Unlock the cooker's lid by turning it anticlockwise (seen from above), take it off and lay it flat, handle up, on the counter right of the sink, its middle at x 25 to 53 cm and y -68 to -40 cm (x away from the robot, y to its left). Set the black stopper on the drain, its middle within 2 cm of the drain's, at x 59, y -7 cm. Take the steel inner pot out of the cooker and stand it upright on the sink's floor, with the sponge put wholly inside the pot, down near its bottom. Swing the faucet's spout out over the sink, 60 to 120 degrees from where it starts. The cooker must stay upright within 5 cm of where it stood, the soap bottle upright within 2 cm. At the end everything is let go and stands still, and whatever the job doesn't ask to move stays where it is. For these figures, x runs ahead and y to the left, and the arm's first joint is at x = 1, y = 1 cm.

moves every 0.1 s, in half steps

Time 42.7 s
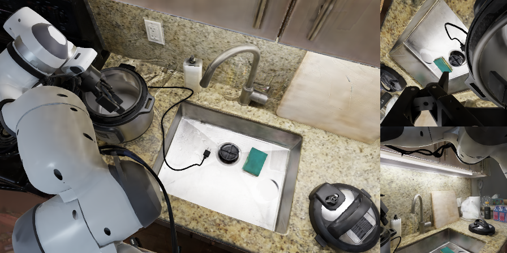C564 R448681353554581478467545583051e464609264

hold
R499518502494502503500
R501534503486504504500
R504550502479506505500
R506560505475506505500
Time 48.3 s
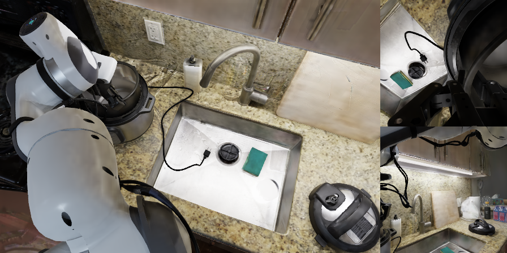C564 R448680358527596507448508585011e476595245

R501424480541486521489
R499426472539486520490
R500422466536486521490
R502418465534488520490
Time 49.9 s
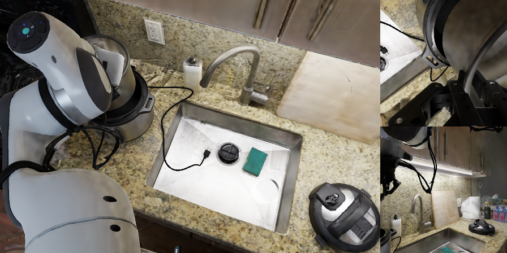C564 R448653357506592539441472576010e486589219

R498490490
R498498495
hold
R500504504
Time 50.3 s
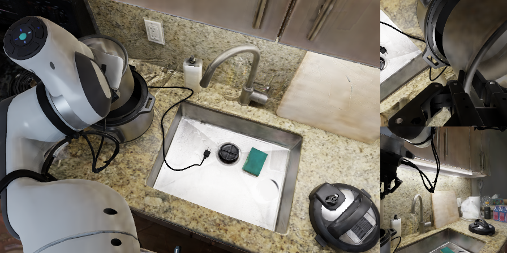C564 R448652355505592540441470575010e486588216

R501504507
R501502507
R501500507
R499500506
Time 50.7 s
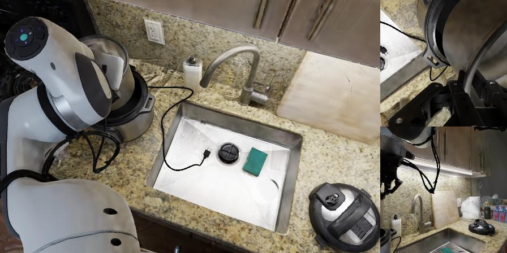C564 R448652355505592540441471575010e486588216

R499500506
R499500506
R499498506
R500498504
R500496504
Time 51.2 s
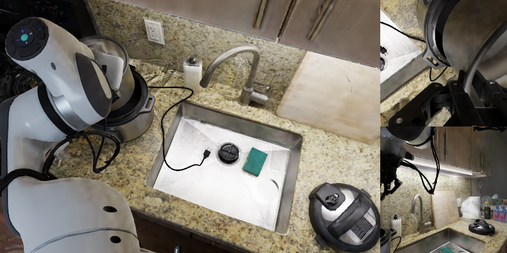C564 R448652355505592540441471575010e486588217

R500496504
R501496503
hold
hold
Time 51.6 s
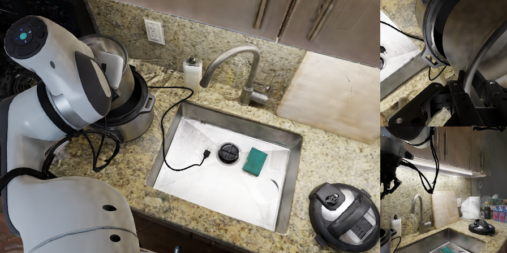C564 R448652356505591540441470575010e486589217

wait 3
R516500490
R534500482
R565498466497500501490
R591498451
R620498430
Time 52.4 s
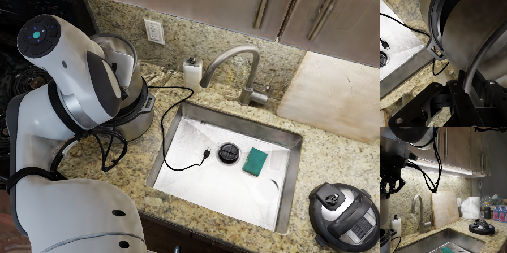C564 R456651355507591540442471576010e487589214

R636498413495496504490
R642502401495494506490
R639506394495492509490
R634510394495488509490
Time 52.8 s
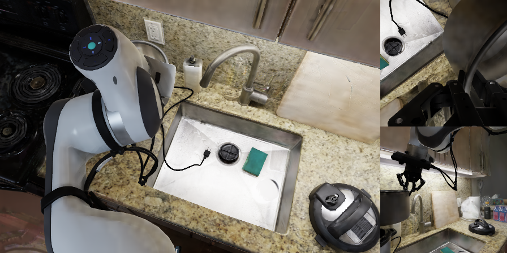C564 R479650347508592539441473576010e492590203

R628516393495486509490
R625520396497482510490
R621522399497478510490
R616532403498476508490
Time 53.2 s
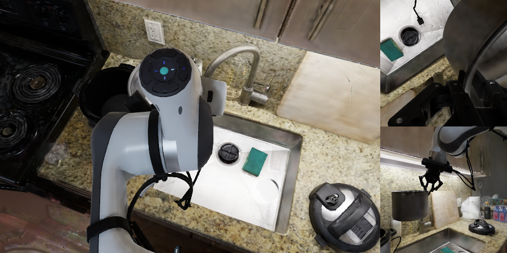C564 R502651335506592538437474573010e496593191

R613538406500474509490
R606556411500472509490
R603572416500470509490
R592592424501470507490
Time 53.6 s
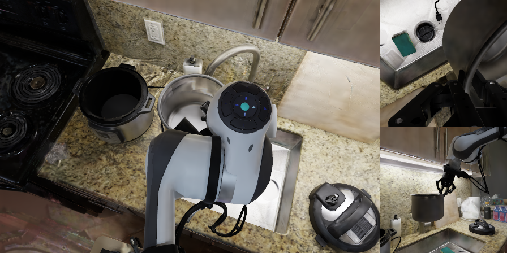C564 R523657324501593537431474567010e500596182

R585604434502470505490
R572618445503470506490
R563628454504470505490
R554636461506472505490
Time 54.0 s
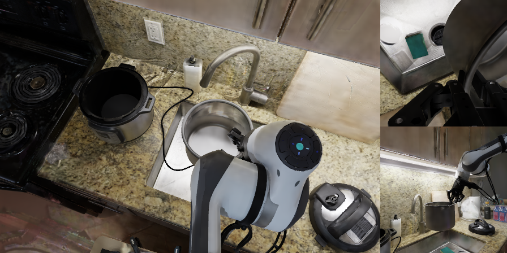C564 R538673315496593536424474559010e503598180

R550640465504472505490
R542646472504474505490
R535650476504476505490
R522650484504478505490
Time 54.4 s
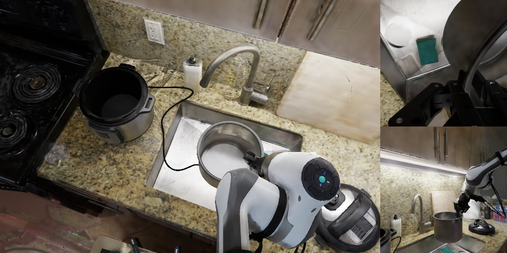C564 R550693309492593536418474551010e507598184

R513650489503480504490
R501644494502484505490
R495640497502486505490
R488638501503490506490
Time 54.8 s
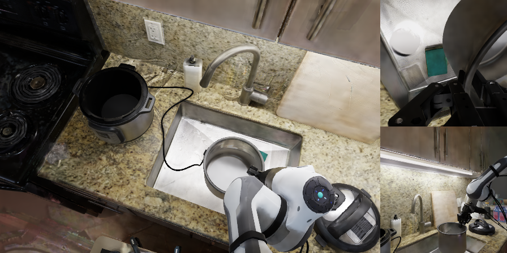C564 R555713307490593535415474546010e514596194

R483638502503492506490
R478640502503494506490
R472640501502494505490
R470626500502496505490
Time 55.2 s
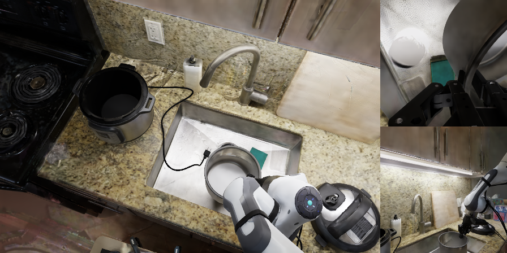C564 R557732307490593535414474544010e522597208

R466614500502496505490
R466588500503498506490
R466570500503498508490
R464556499504498509490
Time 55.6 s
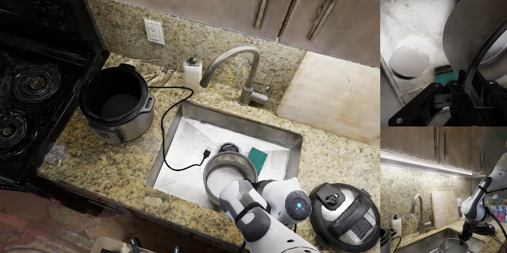C564 R556743306491594534414476544010e528599217

R466550500504498509490
R466546500504498509490
R464548499504496509490
R466540500504496509490
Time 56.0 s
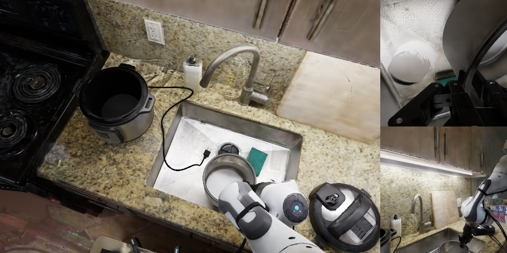C564 R556746306491593534414475545010e531601219

R467532503504496509490
R469526504504498509538
R470522505503498506538
R471522503503498506537
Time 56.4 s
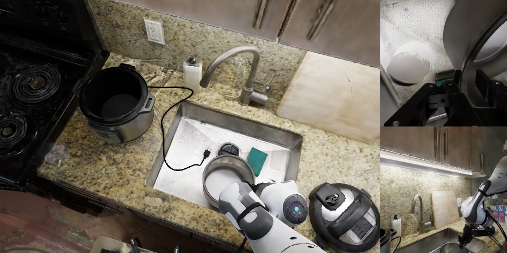C564 R556747306491593535414475544025e532602219

R466524500503496508528
R470524498503498508519
R478520495502498505511
R486512493
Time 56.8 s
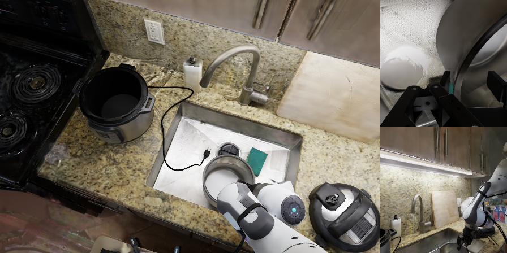C564 R553750307487592536414471543048e535604219

R494506495
R497500496
R502496496
R504496497
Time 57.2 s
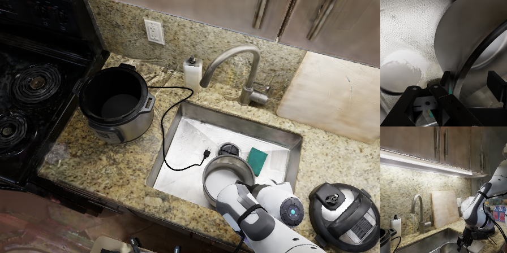C564 R552751306486592536414470543048e536604219

R504496497
R504496497
R502496496
R501496498
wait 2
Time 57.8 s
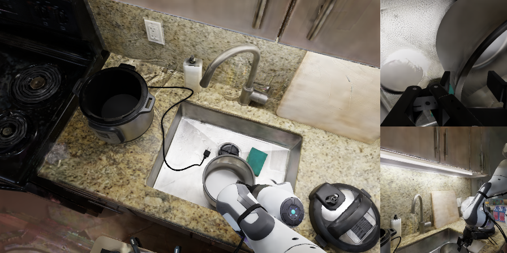C564 R552750306487592536414471543048e535604219

hold
hold
hold
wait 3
R504478493
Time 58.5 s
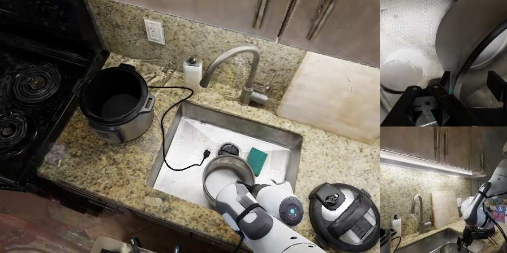C564 R552750306487592536414472543048e534603219

R505456487
R522442505488500501507
R540438523473498499507
R548458555462498498514
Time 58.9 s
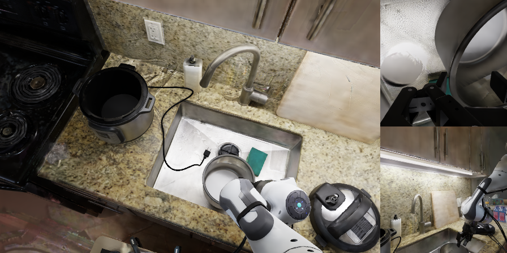C564 R554743308486594531414473543057e530600218

R546470567466498496509
R553484593458498494507
R562500605451496495510
R577512620444498495510
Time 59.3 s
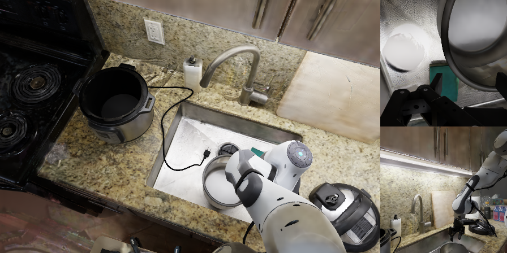C564 R558739321489599511412485544071e527601233

R582544627446500496515
R585580626446500499508
R573632593457502500509
R565668566468504501500
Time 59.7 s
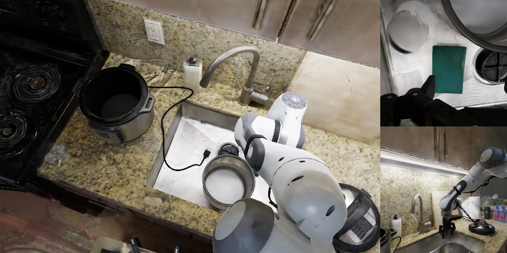C564 R564745337491599489410497544084e537615249

R550690533479506500500
R542690511487506500500
R537634503490506497500e555614533
R537580508496506495500e536576517
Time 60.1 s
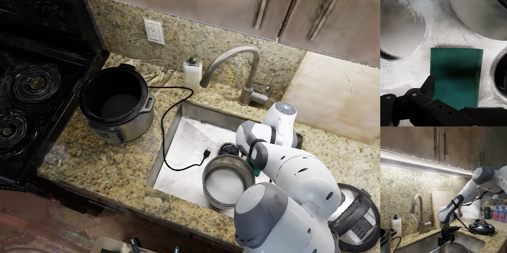C564 R565769338488597481410497544085e546632258

R536534514499504493500
R536508514499504493500
R532500512499504493500
R528502508499504493500
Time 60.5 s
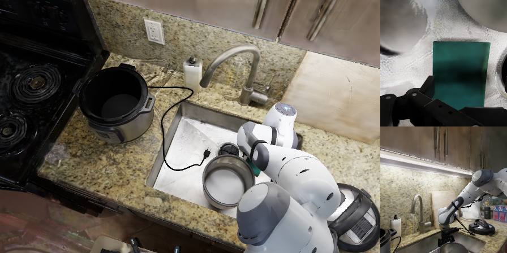C564 R568770340489598482411498545085e547636259

R521506502498502495500
R513510498
R504508497
R501506498
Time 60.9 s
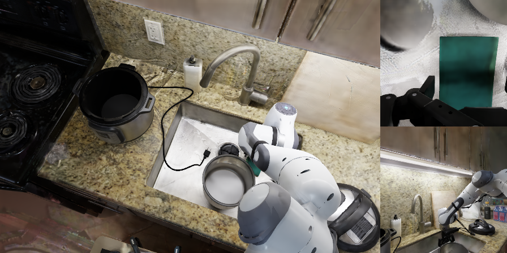C564 R570772340491598482411500546085e548637259

hold
hold
R498496499
R498496499
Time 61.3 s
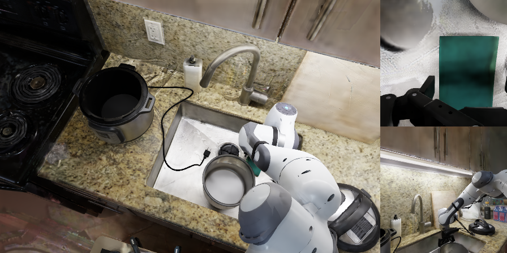C564 R570772340490598482411500546085e548638259

R499496497
hold
R499498497
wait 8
R505506498498502499500
R512512499
R512524502
R512534504e515534501
R507538504e518536500
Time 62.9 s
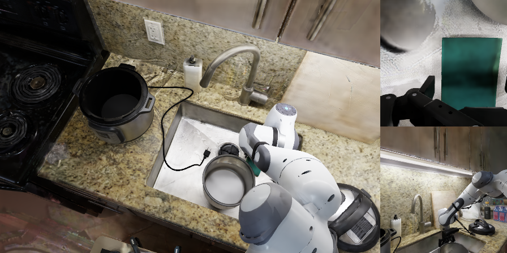C564 R571773339491598480411501546085e549638259

R500538504
R498530508503506504500
R501520512503506504500
R504514514504506502500
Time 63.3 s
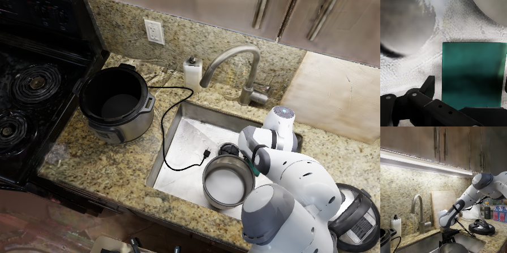C564 R570776338491598480411501546085e550640259

R505510516
R503512515
R503512515
R502512513
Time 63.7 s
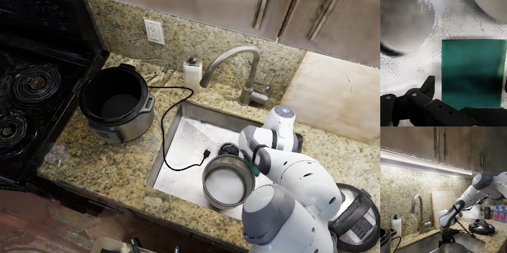C564 R570776339491598480412501547085e550641259

R502510510
R502506505
R501502503
hold
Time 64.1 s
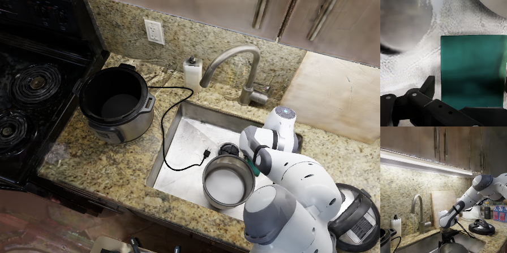C564 R571777340490598481412500548085e551643259

hold
hold
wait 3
R501498498500500500460
R501498498500500500460
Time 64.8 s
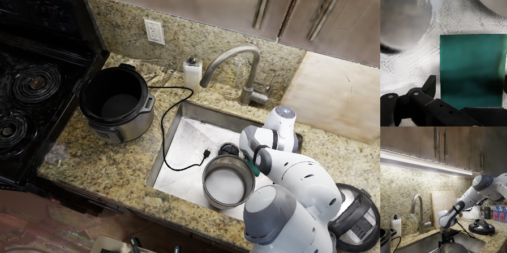C564 R570777340490598481412500548077e551643259

R501498498500500500460
R501498498500500500460
R499500497500498500460
R499500497500498500460
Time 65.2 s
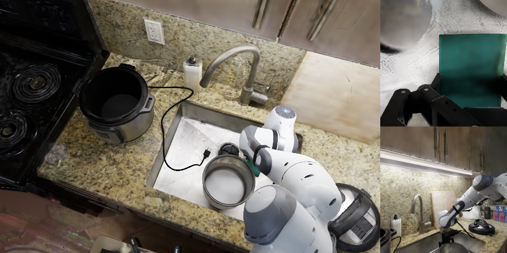C564 R571777340490598481412500548066e551643259

R499500497500498500460
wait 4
R501478498
R502458501
R504416502
R502378501
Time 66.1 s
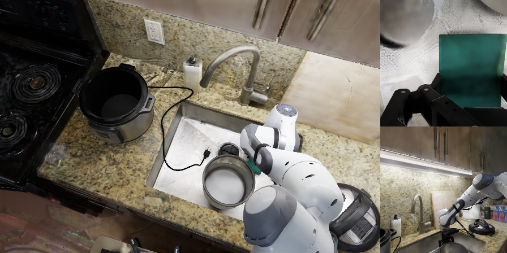C564 R572772342491598483412501547066e550640258

R500346496
R497328492
R496324491e473414452
R492326489495500504490e472422454
